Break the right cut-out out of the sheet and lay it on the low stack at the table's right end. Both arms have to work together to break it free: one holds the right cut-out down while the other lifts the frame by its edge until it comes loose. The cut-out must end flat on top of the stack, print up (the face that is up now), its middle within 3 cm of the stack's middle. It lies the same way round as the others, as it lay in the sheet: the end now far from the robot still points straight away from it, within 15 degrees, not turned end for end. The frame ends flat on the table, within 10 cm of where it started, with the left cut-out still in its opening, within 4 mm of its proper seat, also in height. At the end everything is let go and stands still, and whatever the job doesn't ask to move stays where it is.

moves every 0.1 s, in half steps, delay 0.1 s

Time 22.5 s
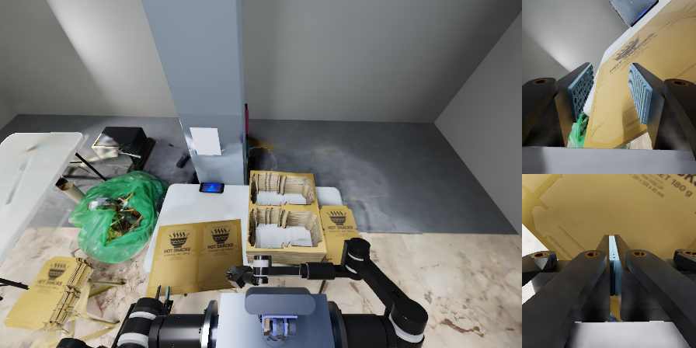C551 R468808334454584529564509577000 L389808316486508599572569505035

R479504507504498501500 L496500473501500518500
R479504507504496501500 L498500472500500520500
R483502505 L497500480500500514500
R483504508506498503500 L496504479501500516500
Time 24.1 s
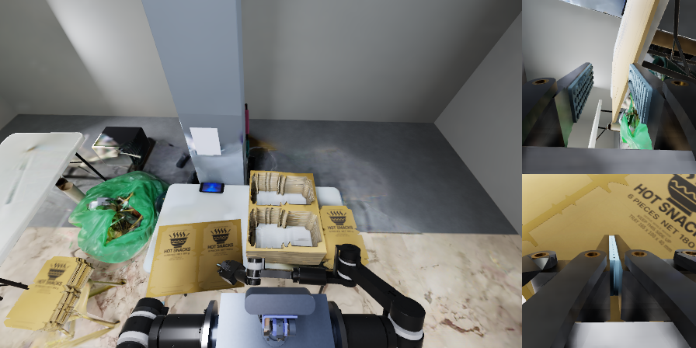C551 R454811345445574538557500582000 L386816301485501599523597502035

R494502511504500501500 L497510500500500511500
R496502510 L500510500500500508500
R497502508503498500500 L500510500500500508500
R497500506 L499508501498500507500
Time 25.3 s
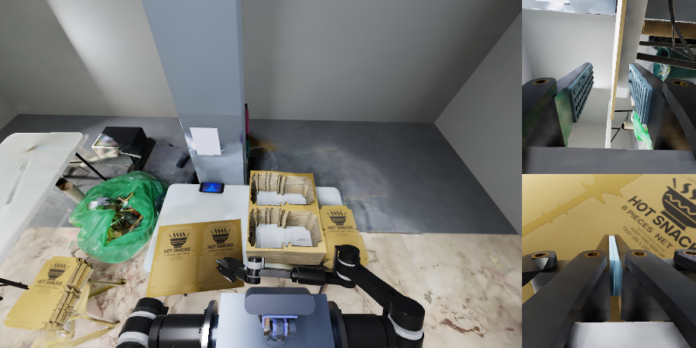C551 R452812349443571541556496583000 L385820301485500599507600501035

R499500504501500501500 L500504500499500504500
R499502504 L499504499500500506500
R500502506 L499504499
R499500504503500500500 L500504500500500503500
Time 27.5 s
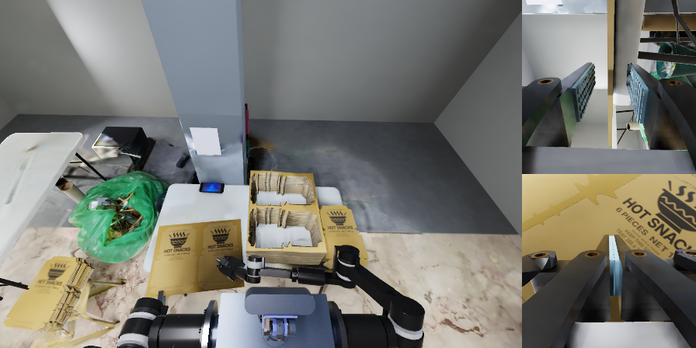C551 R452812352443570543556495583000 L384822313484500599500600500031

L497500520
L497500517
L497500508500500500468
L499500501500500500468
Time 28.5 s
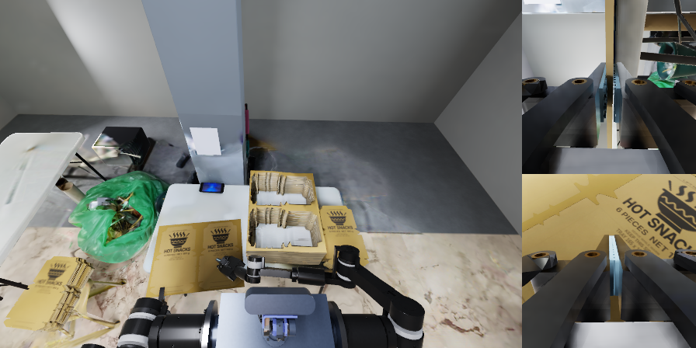C551 R452812352443570543556495583000 L383822317484500599500600499004

L500482500
L503492500501496499496
L506496497501492499496
L509498497501492499496
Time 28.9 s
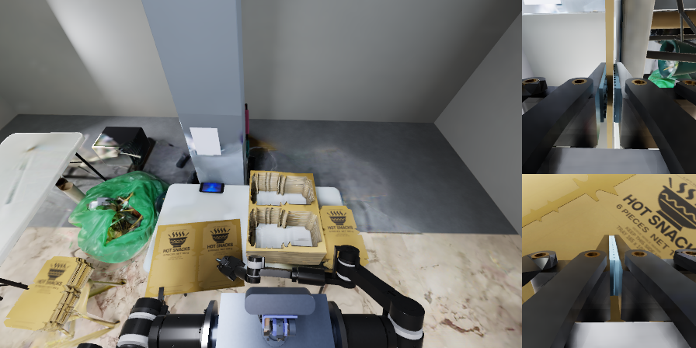C551 R452812352443570543556495583000 L383819317481501598498600499004

L509498497501492499496
R500512500501498501500 L504506499
R500524500 L500514500
R500528497 L500516500
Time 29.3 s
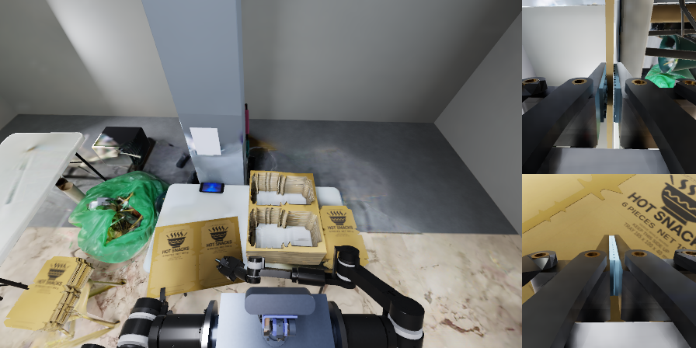C551 R451814351442569543555495583000 L384821316478501597499600499004

R501520499 L500512500
R500512500 L501504501
R500510500
R499510499
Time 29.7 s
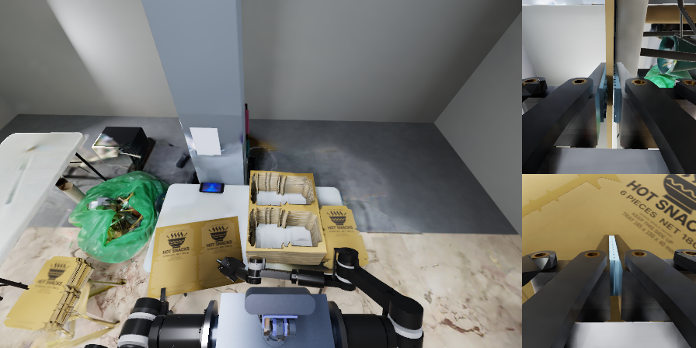C551 R452818352442569543555495583000 L384822317478500597500600500004

R499510499
R500506500 L500492500
L500484500
L501484499
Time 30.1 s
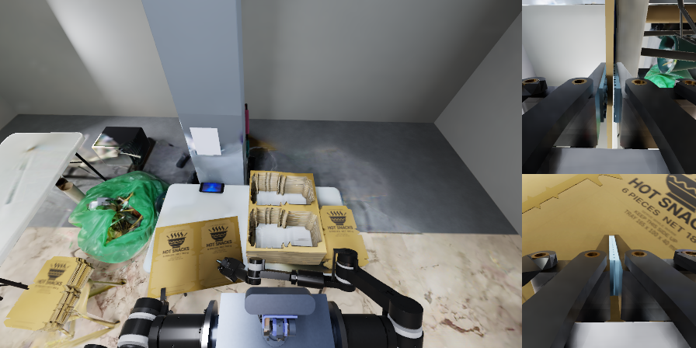C551 R451819352442569543555495583000 L384821316477500597499600499004

L500484500
L500486500
L500486500
L500486500
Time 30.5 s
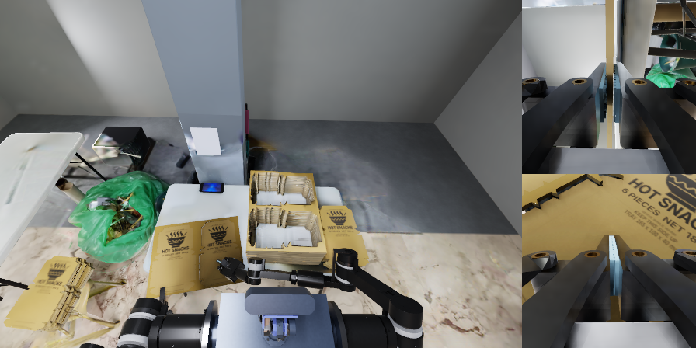C551 R451819352442569543555495583000 L384819317477501597497600499004

L500488500
L500488500
L500490500
L500492500
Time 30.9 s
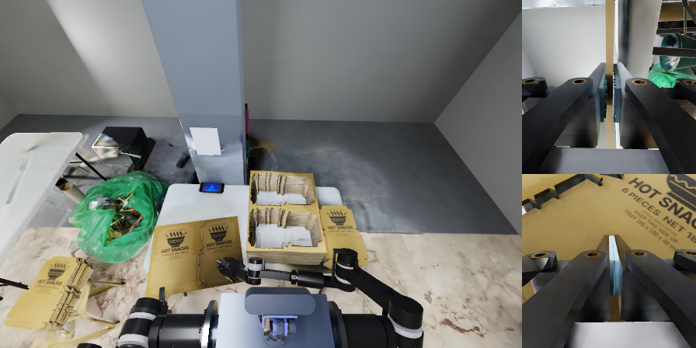C551 R451819352441569543555495583000 L384817316477501597497600498004

L501492501
L501490501
L500492500
L500492500
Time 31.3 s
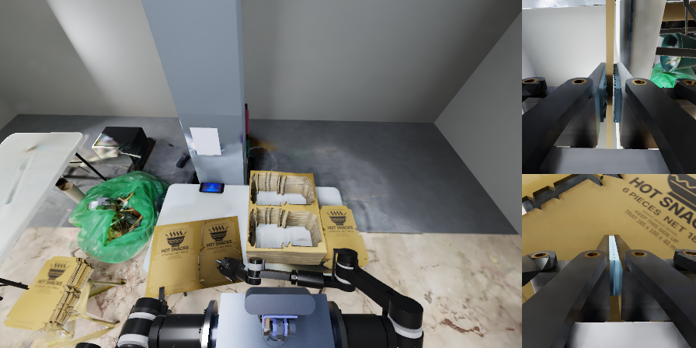C551 R451819352441569543555495583000 L385815316477501597497600498005

L500492500
L500494500
L500494500
L500494500
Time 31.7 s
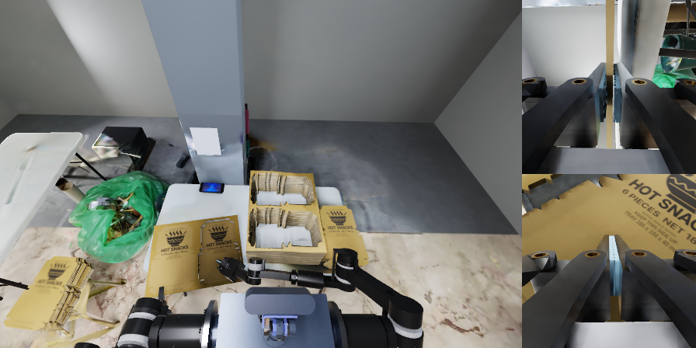C551 R451819352441569543555495583000 L385814316477501597498600499005

L500494500
L500492500
L500492500
L500494500
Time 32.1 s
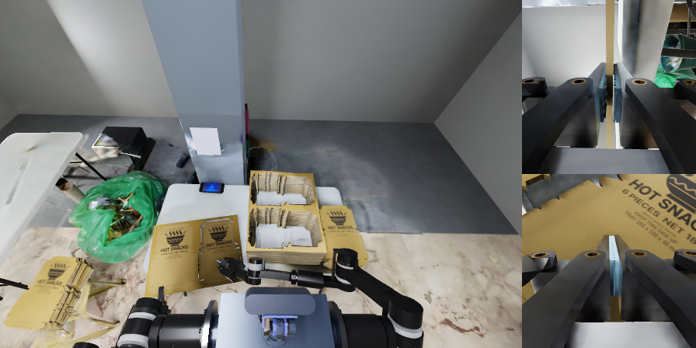C551 R451819352441569543555495583000 L385813316477501597498600499005

L500494500
L500494500
hold
hold
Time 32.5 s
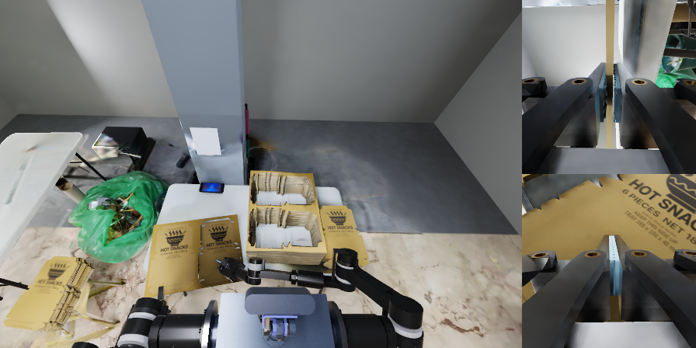C551 R451819352441569543555495583000 L385812316477501597498600499005

hold
hold
hold
hold
hold
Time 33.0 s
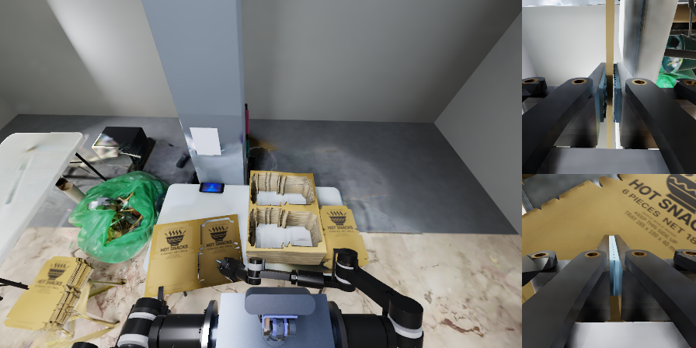C551 R451819352441569543555495583000 L385812316477500597499600499005

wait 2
R501488496500502503500
R503476494500502506500
R506476497499502504500
R506474497499502504500
R504472496497502506500
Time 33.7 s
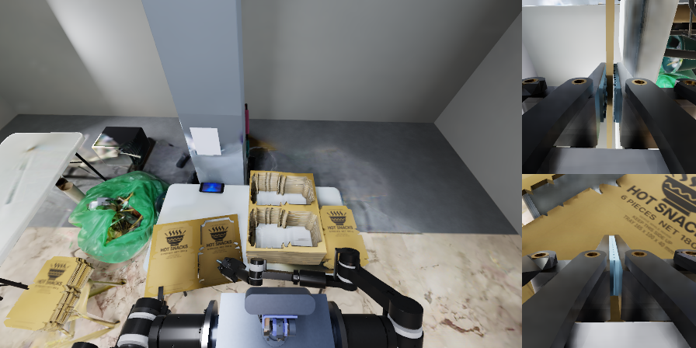C551 R452815351440567543556497583000 L385812316477500597499600499005

R504474496497504506500
R507476493498504507500
R509476489498502507500
R509478489497502508500
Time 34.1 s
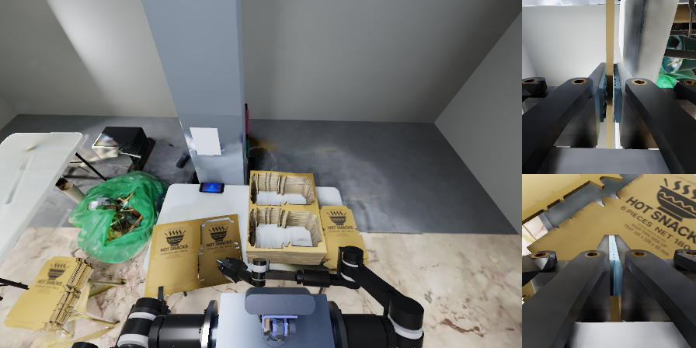C551 R453810349438566543558502581000 L385812316477500597499600499005

R507478487497502508500
R509478489497502508500
R506484492497502506500
R506492486497502506500 L496500501
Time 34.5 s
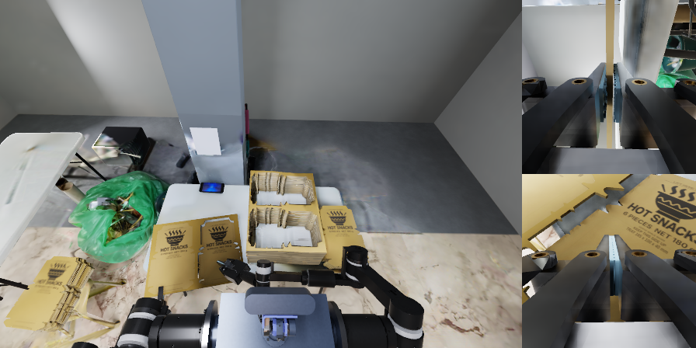C551 R455805346435563542559507580000 L385812316477500597499600499005

R509494477496502510500 L494500503
R512496475494500511500 L494500503500498500495
R512498478494500511500 L493500501500496500495
R509498483496502510500 L496500501
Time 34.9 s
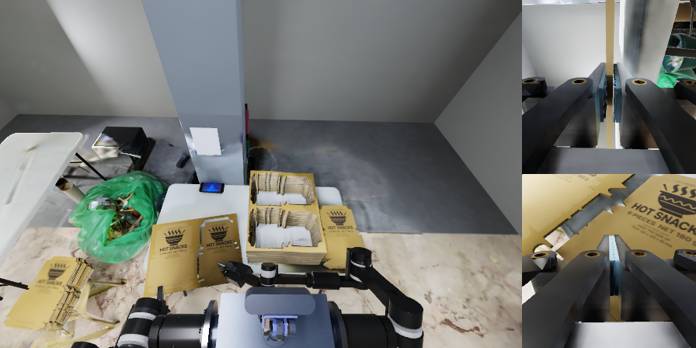C551 R457803342430559541559515579000 L383812317476500597499600499005

R509498480494502508500 L490500501500496500495
R510498476494502511500 L482500504500492500495
R510498476494502511500 L480500505500492500495
R512498475494500511500 L480500505500492500495
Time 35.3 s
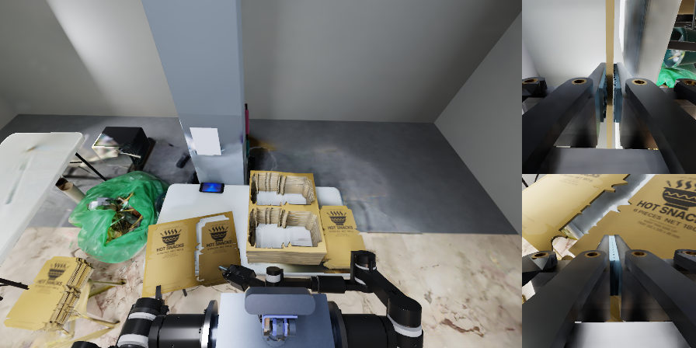C551 R458803338427555540559522577000 L381812317472500596499600499005

R507498482497500508500 L484500504
R504506485491498508514 L482500504500494500495
R500510480484496513507 L474500505500490500495
R503512483483498514506 L473500507500490500495
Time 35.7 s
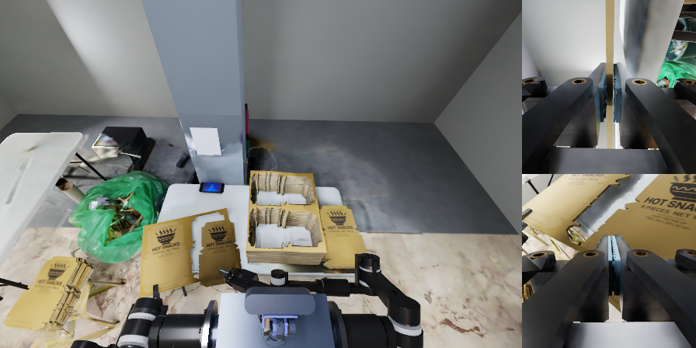C551 R459803334422551536556531577004 L377812318467500594499600499005

R503508489489498508500 L483500505500494500495
R503508486489498508500 L482498504500492500495
R502508482484498513506 L474498505500490500495
R502510479483498514506 L473498507500490500495
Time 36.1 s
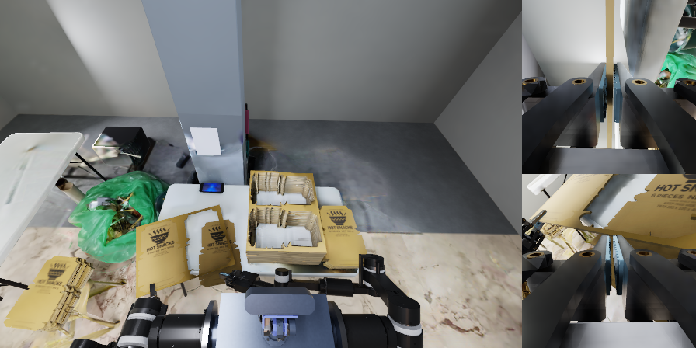C551 R459804330417548529552543574003 L372812319461501592500600499005

R502508487490500507505 L483500505500494500495
R503508486489500508505 L483500505500492500495
R505506479483500514505 L474500505500488500495
R506508480483500514500 L474498505500490500495
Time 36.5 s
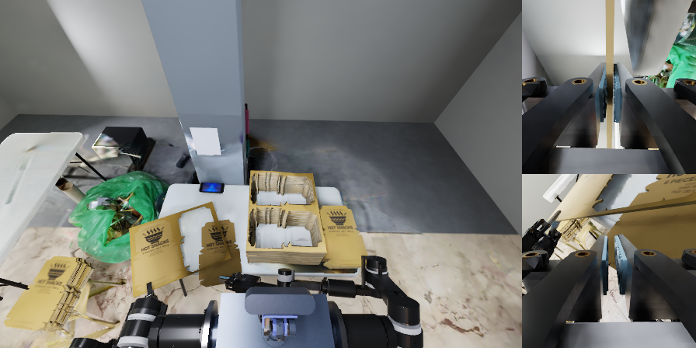C551 R459804326413543524546555569007 L367812320455501589500600499005

R506506477481500515506 L476498507500490500495
R509508475480500517505 L473498507500488500495
R507508479483500514500 L474498505500488500495
R507508479483502514506 L477498505500488500495
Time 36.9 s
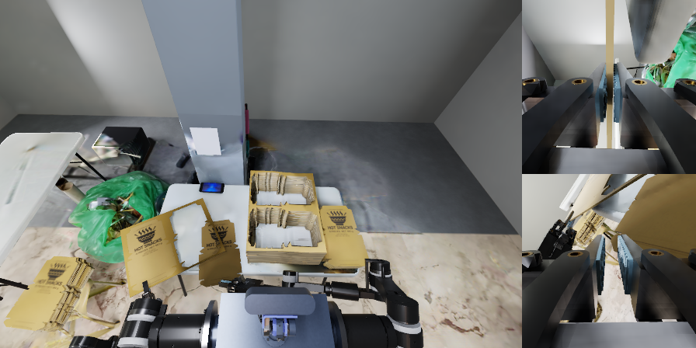C551 R461806320408535518538571559012 L361811322447501585500600499005

R509508475481504515505 L476498507500488500495
R509508477483504514500 L477498505501490501496
R509508480483506514506 L476498504501490501495
R510510479480506517506 L474496505500488500495
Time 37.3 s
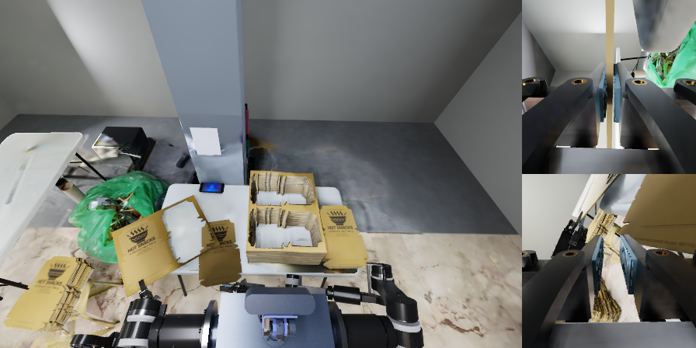C551 R462807316405528516532580550017 L357811323441500581500600500005

R509510483483506514500 L479496507500490500495
R509512486486506514505 L479498507500490500495
R512516486479508515505 L474498505500486500495
R510514487484508513500 L477498505500488500495
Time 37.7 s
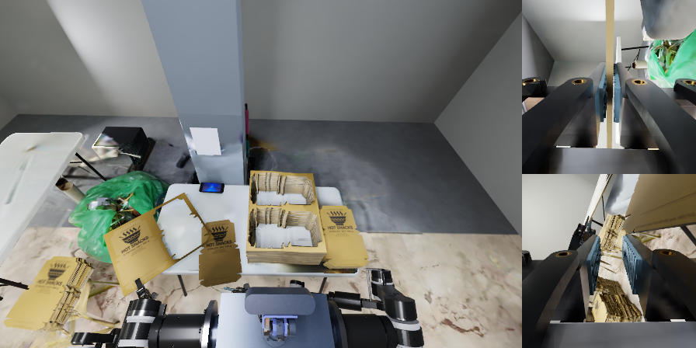C551 R464809313403519517524590537022 L352810324434500575500600500005

R511518495487508510506 L480498505500492500495
R514522497484510510505 L479498504500490500495
R516522499484510513500 L477498505500490500495
R510516499489506508500 L484498504499494501495
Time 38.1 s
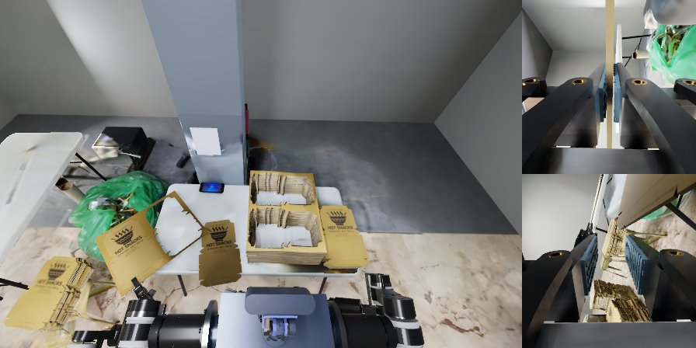C551 R468814312403512523518596523027 L347810325428500569500600500005

R510514502491506506505 L487498504499494501496
R515518507493508507505 L486498503500492500495
R515520507491510508500 L484498504500492500495
R513520507490508507500 L486498503500494500496
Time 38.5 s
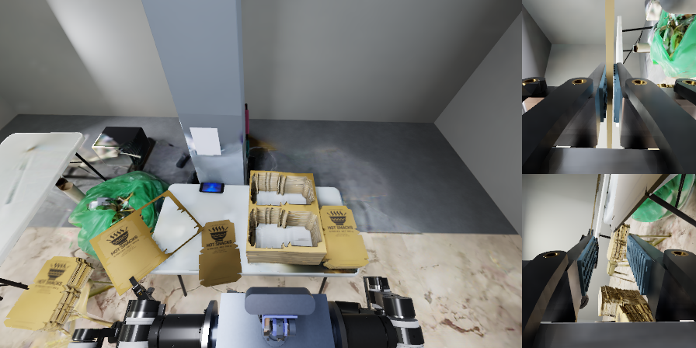C551 R470817313404510527515597518030 L344810326425500566500600500005

R511514506491506506500 L489498503500494500496
R511510509494508506506 L489500503
R508508511493508507506 L487500504500494500496
R507506510494508506500 L489500503500494500495
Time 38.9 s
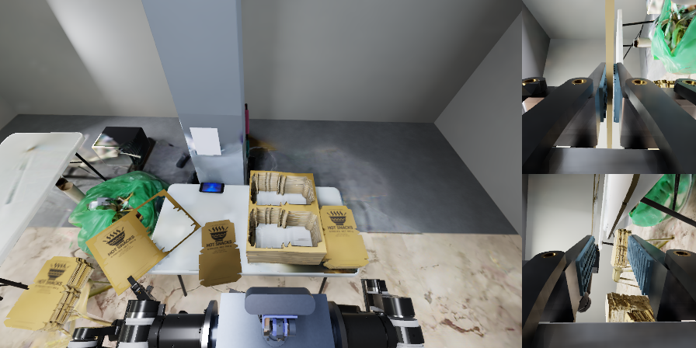C551 R473820315405507532511599511033 L342809326422500563500600500005

R507506510496508504500 L489498503500496500495
R508506509494506506500 L490498501500496500496
R507504507497504506500 L491498503500496500495
R504504507499504504500 L493500501500496500495
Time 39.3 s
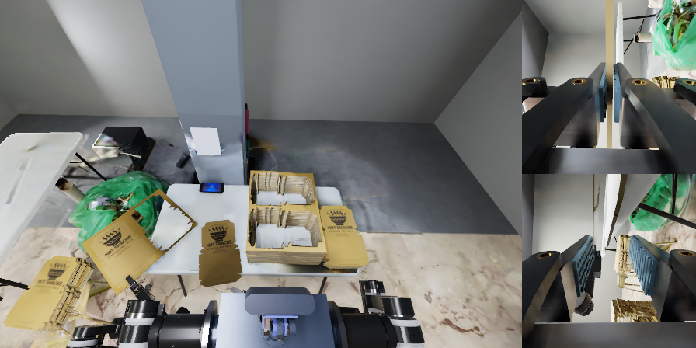C551 R475822317407504536507599507035 L340809327420501560501600500005

R504504507497504503500 L493500501
R503502506497504503505 L493500501500496500495
R501500507497506503505 L493500501
R501498507497506503500 L493498501
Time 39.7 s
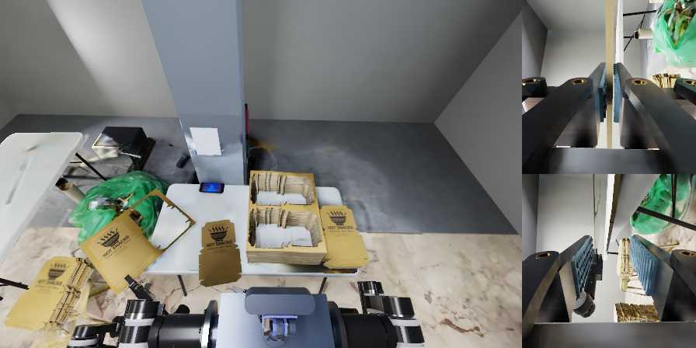C551 R475822319408503539505600505037 L338809327419501558501600500005

R501498507497504503500 L494500500499498501496
R501500507497504503500 L496500501500496500495
R501500504 L496500501
R500498503497504503500 L494498503
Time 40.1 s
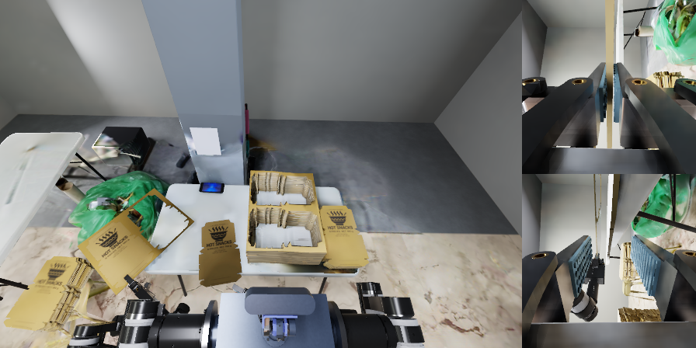C551 R476822320409502542503600503038 L337809327418501557501600500005

R500498506 L496498501499498501495
R501500504499502501500 L496500501
R501500504499504501500 L496500501500498500496
R500498506 L494500500
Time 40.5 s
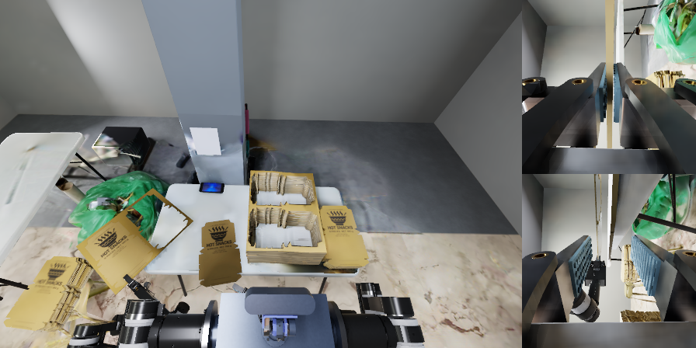C551 R476822321411501545502600501038 L336809328417501555500600500005

R500500506497502503500 L494500500500498500496
R501500504499504504500 L496500501
R501498504 L496500501500498500496
R500498506499504501500 L496500501
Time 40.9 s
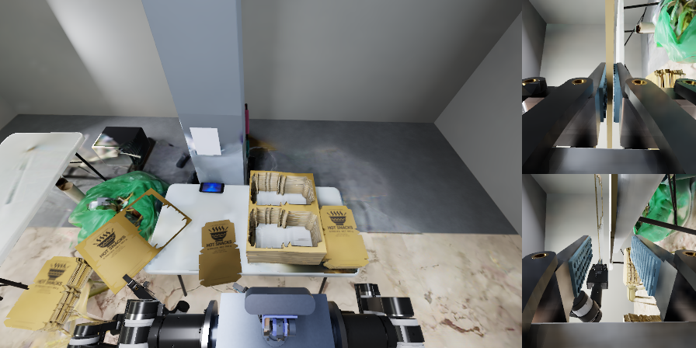C551 R476822322411500546500600501038 L336809328416501555501600500005

hold
hold
hold
hold
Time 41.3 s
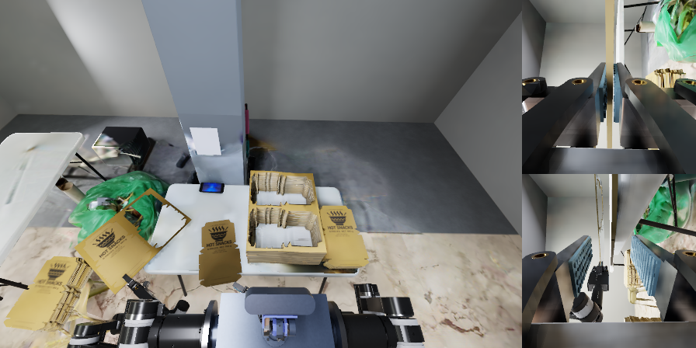C551 R476822323412500548500600500038 L335809328416501554501600500005

hold
R490500504
R480500511
R476500515
R474500517
R474498514
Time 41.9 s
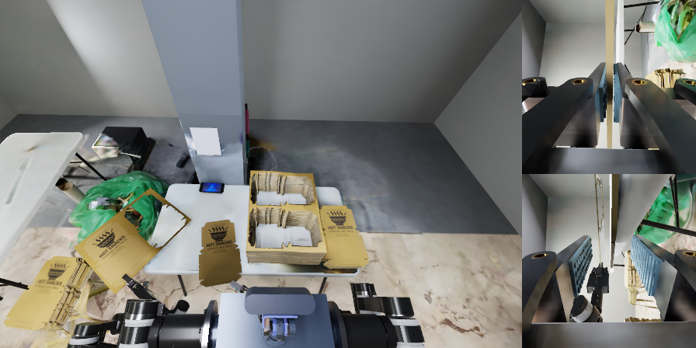C551 R472822325412499548499600500038 L335809328416501554501600500005

R481498510
R481500510499498501496
R479500512
R477498514
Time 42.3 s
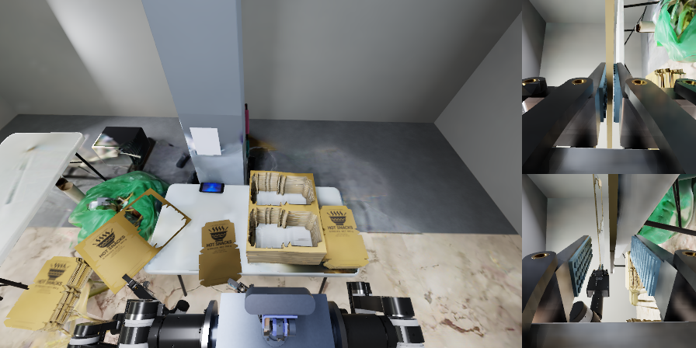C551 R468822328412500548499600499036 L335809328416501554501600500005

R481498510
R486498508
R486500508
R487500507
